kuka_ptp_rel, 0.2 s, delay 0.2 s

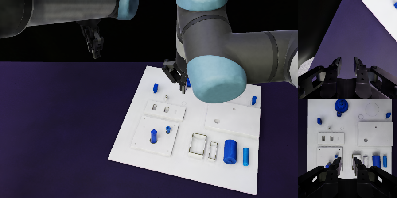R joints -175 -106 130 -127 -95 20, 382 -105 204, 24 -7 -97, -27 -96 0, 25. L joints -201 -67 95 -118 -90 40, 620 158 128, 0 0 -100, -87 -49 0, 26. Camera -115 -3 713, 67 0 -74, -1 -100 0

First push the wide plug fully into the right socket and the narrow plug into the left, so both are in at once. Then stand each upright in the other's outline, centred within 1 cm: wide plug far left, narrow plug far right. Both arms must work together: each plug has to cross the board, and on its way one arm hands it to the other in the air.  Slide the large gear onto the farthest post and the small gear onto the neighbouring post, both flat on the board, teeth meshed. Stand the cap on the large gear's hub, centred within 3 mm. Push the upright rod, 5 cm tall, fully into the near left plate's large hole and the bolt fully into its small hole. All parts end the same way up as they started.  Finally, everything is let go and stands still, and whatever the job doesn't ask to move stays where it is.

END
